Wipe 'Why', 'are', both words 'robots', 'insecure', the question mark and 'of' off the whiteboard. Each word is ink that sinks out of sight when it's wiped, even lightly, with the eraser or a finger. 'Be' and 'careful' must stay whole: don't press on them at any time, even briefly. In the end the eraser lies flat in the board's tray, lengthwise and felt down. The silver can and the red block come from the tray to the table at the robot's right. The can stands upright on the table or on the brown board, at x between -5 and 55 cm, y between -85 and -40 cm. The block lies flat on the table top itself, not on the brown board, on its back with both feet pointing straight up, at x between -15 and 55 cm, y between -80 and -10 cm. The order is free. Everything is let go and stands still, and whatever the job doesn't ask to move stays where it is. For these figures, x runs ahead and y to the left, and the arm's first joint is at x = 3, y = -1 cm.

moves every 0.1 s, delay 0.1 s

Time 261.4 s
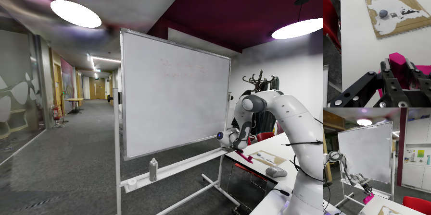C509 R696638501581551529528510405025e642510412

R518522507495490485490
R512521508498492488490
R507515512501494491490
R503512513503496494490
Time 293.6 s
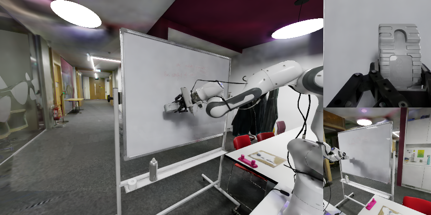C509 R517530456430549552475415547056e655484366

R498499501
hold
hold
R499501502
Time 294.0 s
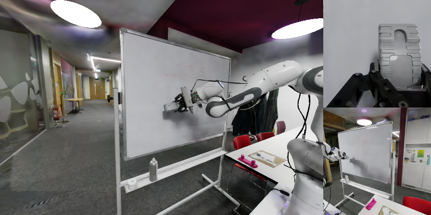C509 R517530456430548552475415546056e655484366

hold
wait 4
R500498501e500500500
R501495504e501500500
R504491508e502500500
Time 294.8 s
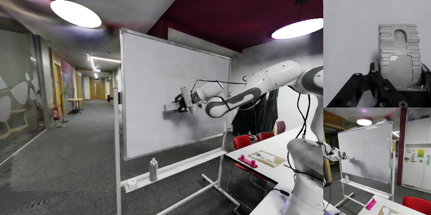C509 R517530456430548552475415546056e655484366

R507486512502501500490e503500499
R510482516e504499499
R514478521503502500490e506499498
R518474524503502500490e508499497
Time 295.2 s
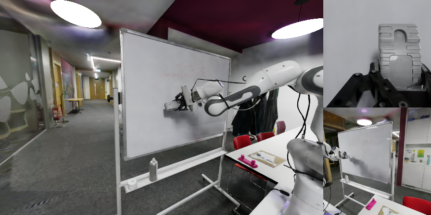C509 R519526461430547553477414545056e655484367

R522470526503503500490e510498497
R525468527503502500490e512498496
R528467527503502500490e513498495
R530466527502502500490e513498494
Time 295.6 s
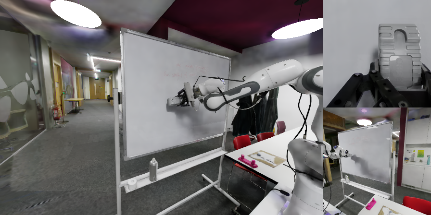C509 R525517471430543557480411542056e657484366

R532466526502501500490e513498493
R534465524502500499490e513498492
R534465522503500499490e514498491
R535465520504499500490e513498490
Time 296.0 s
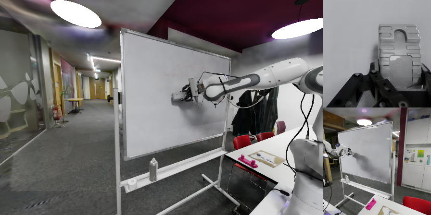C509 R535507480431539561483410539056e660483365

R535465518504498501490e513498490
R534466516504498501490e512498489
R533465513505497501490e512499489
R531465510505496502490e511499488
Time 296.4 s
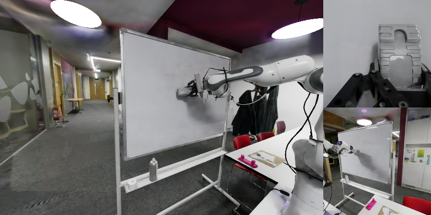C509 R547498488430534563486407534056e663483363

R529465507506496502490e510499488
R527465504507495502490e510499487
R525464502508495503490e509499487
R523465500508495503490e508499487
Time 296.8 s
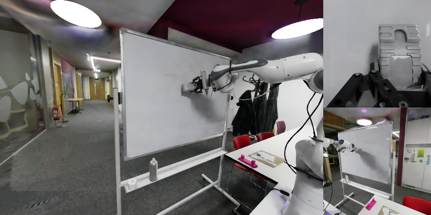C509 R556489492428527564489405528056e665483361

R521465498509495504490e507499487
R519465496509496504490e506500487
R517465495510496504490e505500487
R514466494510496503490e504500488
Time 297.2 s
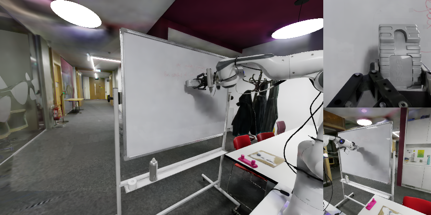C509 R564480493426518565493402519056e667483358

R512468493510496503490e504500489
R511470493509496503490e503500489
R509472493508497503490e502500490
R507474493508497503490e501500491
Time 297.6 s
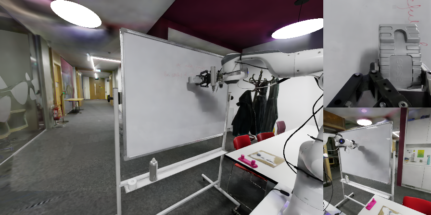C509 R568473493425510566496401510056e668483356

R505477493507497502490e501500492
R503480493506497502490e501500493
R501484494504497501490e500500494
R500487494503498501490e500500495
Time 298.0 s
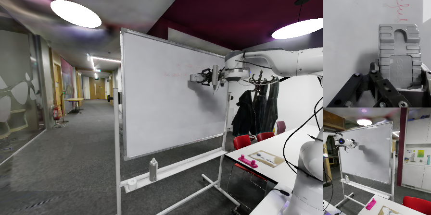C509 R570469492425505566498400505056e668483354

R499489494502498500490
R498491494
R499491495
R499491495
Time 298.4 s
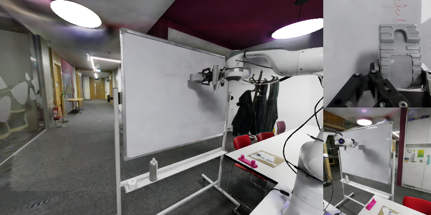C509 R570469492425504566498400504056e668483354

R499492496
R500495497
R500498499
hold
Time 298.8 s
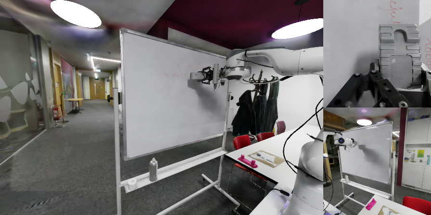C509 R570466491424503564499400503056e668483353

hold
R499502500
R499502500
R499502500
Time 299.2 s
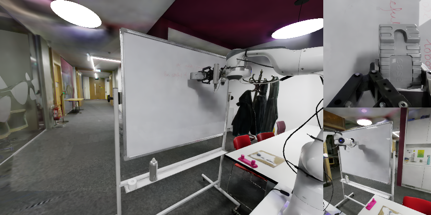C509 R569466491423503564498400502056e668483353

R500502501
R500502501
R500502501
R500502501
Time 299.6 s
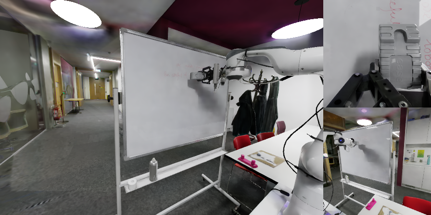C509 R569466491423503564498400503056e668483353

R492498513
R485493524
R479488534
R477485539
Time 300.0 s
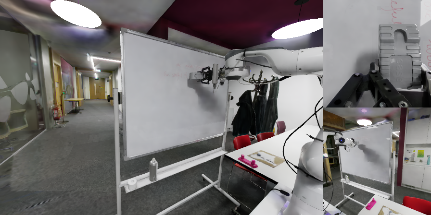C509 R567466494423505564497400504056e666483356

R479485537
R481486532
R484486526
R489487518
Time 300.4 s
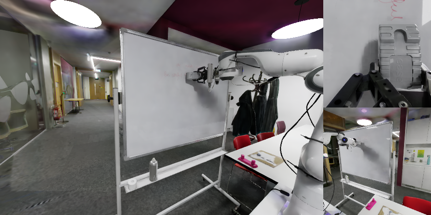C509 R562465502424505564497400505056e660483363

R492488516
R495489515
R496489515
R496490512
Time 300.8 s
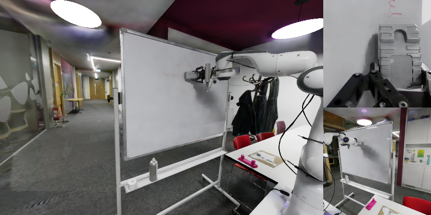C509 R560463506424505564497400504056e657484367

R499491510
R502491511
R505492512
R506492513
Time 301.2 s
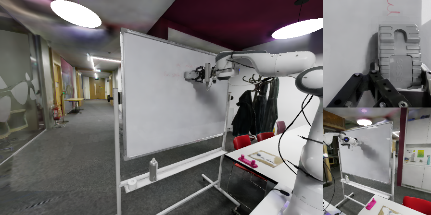C509 R561463506423505564497400504056e657484367

R506493513
R504494512
R503495511
R502495511
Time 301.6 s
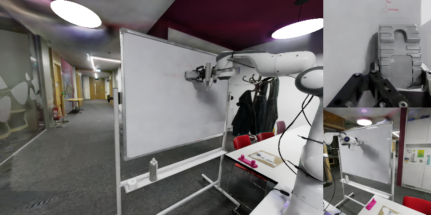C509 R562462507423505564497400504056e657484368

R502495511
R502495510
R501496510
R500497509
R499498509
R499498509
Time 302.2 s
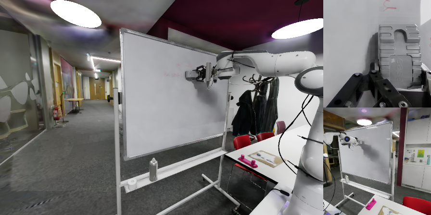C509 R562461507423504564498400504056e657484368

R499498509
R499498509
R499498509
R499498509
R499498509
R499498509
R499498509
R507495501
R514492492
R525483499
R532475504
R536468508
R536466510
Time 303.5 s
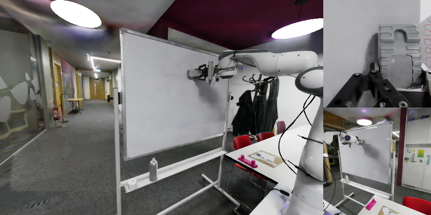C509 R571456511424504565497400504056e659484368

R535465512
R532465513
R528474520
R525483527
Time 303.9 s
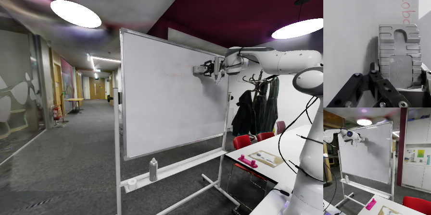C509 R583446515424504565498400504056e660484370

R514491522
R508495520
R505494515
R507492512501498502490
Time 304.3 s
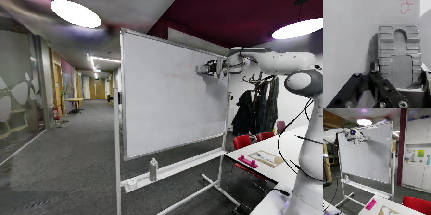C509 R589446522424506565496400504056e659485374

R512492513501499503490
R513494513501499503490
R512496513
R509497511
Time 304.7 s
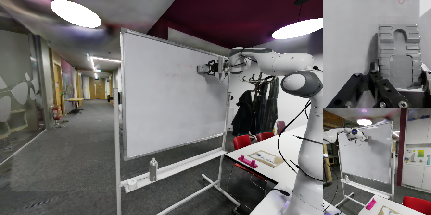C509 R593445524424506565497400505056e659485376

R505497509
R503497508
R503497508
R504497509
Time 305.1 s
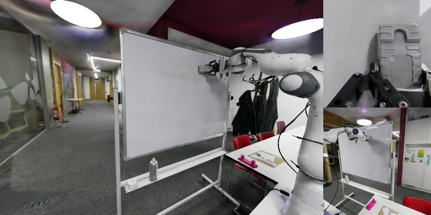C509 R596445526424506564497400505056e659486377

R505497509
R505498509
R502498508
R500498506
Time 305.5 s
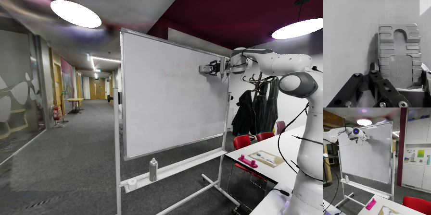C509 R599445527424506564497400505056e659486378

R498498505
R497498505
R497498505
R497498505
R497498505
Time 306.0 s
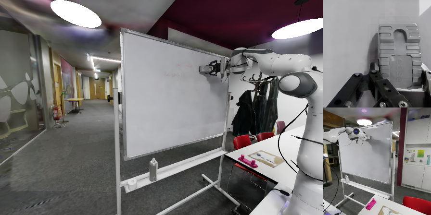C509 R599445527423505564498400505056e659486378

R497498505
R497498505
R497498504
R497498504
R497498504
R497498504
R500498495
R503497485
R490498478
R476498472
R467498467
R459500463
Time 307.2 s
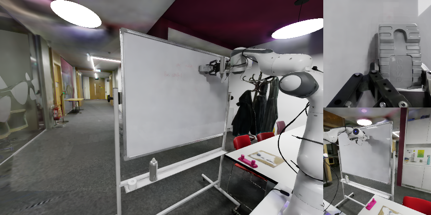C509 R594444525423504564499400504056e659486377

R458501462
R460503463
R460503463
R459504463
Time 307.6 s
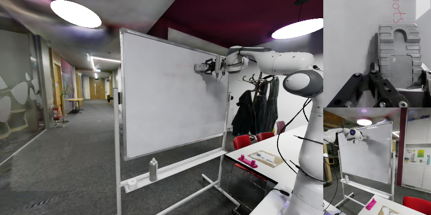C509 R582443518423503564498400503056e658485374

R462503465
R461503464
R460503464
R462503465
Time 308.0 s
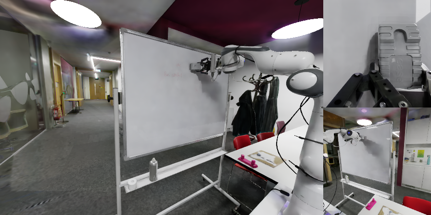C509 R570443512423503564498400503056e656485372

R460503470
R458503475
R468502481
R472502486
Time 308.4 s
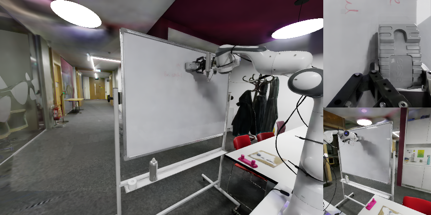C509 R558444506423503564498400503056e654485371

R474502491
R472502490
R469503488
R466503486
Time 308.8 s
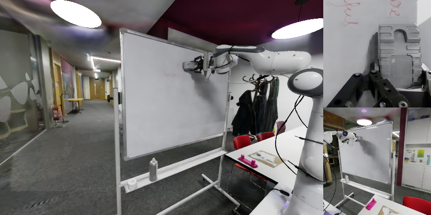C509 R554444504423504564498400504056e653485372

R465503486
R465503486
R465503486
R470502488
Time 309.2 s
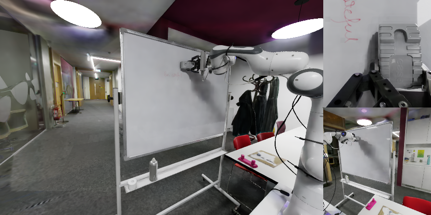C509 R547444500423504564498400504056e651485372

R474502491
R478502493
R479501494
R479501494
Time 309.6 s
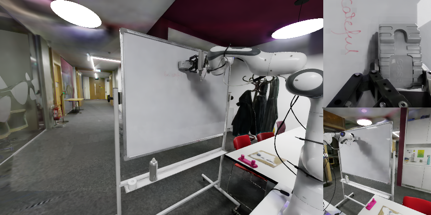C509 R543444498423504564498400504056e650486372

R478501493
R485508482
R493515470500500500490
R500521459
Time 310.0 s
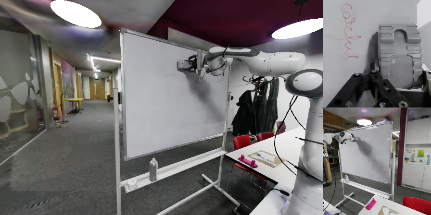C509 R541445497424504564498400504056e650486371

R505518461
R507524459498499498490
R507532460497499497490
R506541460495499496490
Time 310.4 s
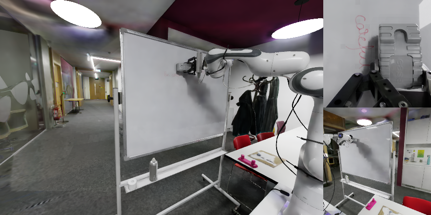C509 R540452491424507564497400507056e652485368

R505534465496500498490
R504536466495500498490
R503539467495500497490
R501544467494500497490
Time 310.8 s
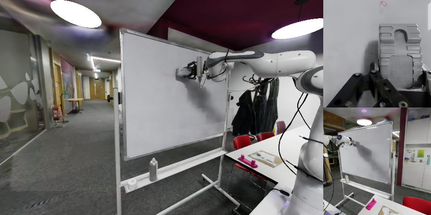C509 R539463487424513563493401512056e655484364

R503535471495500497490
R503536471495500497490
R503537471495500497490
R503542470495501496490
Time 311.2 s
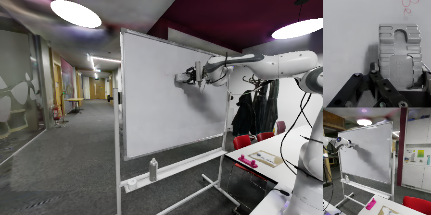C509 R537475484424520562490402519056e656483362

R504533472496501497490
R504534472496501496490
R504536472496500496490
R504541471495500496490
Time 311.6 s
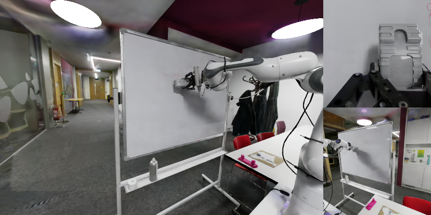C509 R535487480425526560487404526056e656483361

R505532473496500497490
R504533473496501497490
R504535472496501497490
R503541471495501496490
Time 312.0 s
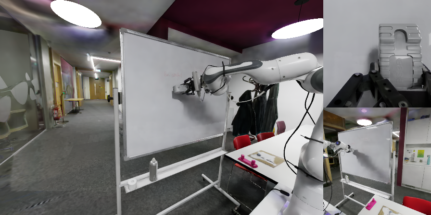C509 R533498477426532558484407532056e656483360

R504532474497500496490
R504533474497500496490
R504534474497501496490
R503538474496501496490
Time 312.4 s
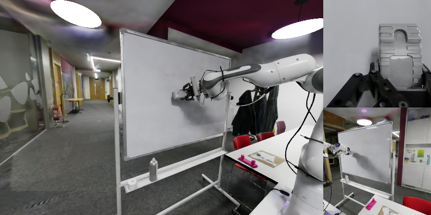C509 R532510474427539556481409538056e656483359

R504531476497501497490
R504528478498500497490
R503524480498500497490
R502521481
